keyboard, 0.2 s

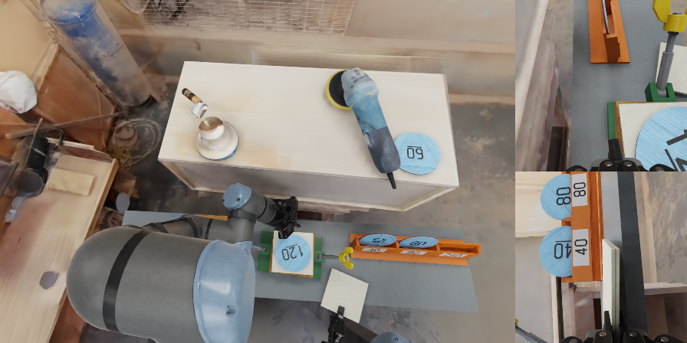R 262 1093 -126, 37 10 93, -4 100 -9, 7. L 102 943 153, 60 79 -13, -13 -7 -99, 0. Camera 1770, -3 94 35, 100 3 0

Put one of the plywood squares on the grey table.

R> f3 z21
